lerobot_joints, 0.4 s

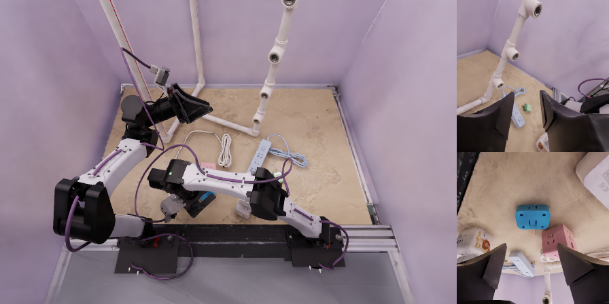R joints 75 138 128 -85 7 -57, 155 99 74, 9 -11 -99, 73 68 -1, 84. L joints -12 80 54 47 56 -47, 331 74 349, 35 -92 18, -84 -22 49, 43. Camera -108 10 855, 48 0 -88, 0 -100 0
{"right_j1.pos": 75.3, "right_j2.pos": 137.6, "right_j3.pos": 127.9, "right_j4.pos": -84.8, "right_j5.pos": 7.1, "right_j6.pos": -57.1, "right_grip.pos": 95, "left_j1.pos": -11.7, "left_j2.pos": 80.2, "left_j3.pos": 53.6, "left_j4.pos": 47.0, "left_j5.pos": 55.9, "left_j6.pos": -47.1, "left_grip.pos": 49}

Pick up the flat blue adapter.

{"right_j1.pos": 75.8, "right_j2.pos": 139.6, "right_j3.pos": 129.3, "right_j4.pos": -85.2, "right_j5.pos": 9.4, "right_j6.pos": -56.2, "right_grip.pos": 94, "left_j1.pos": -11.7, "left_j2.pos": 80.5, "left_j3.pos": 53.5, "left_j4.pos": 47.1, "left_j5.pos": 55.9, "left_j6.pos": -47.0, "left_grip.pos": 50}
